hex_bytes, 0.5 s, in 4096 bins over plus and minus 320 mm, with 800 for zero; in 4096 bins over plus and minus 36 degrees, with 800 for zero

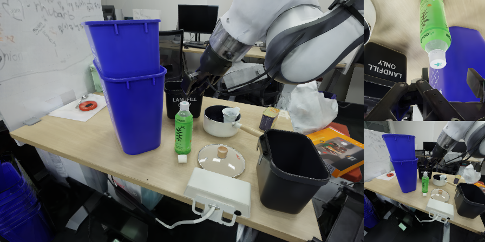R 37 213 500, -37 84 40, -76 -3 -65, 56. Camera 469, 1 53 85, 100 -3 0

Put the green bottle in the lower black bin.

8027FA7FE8048077F35E2
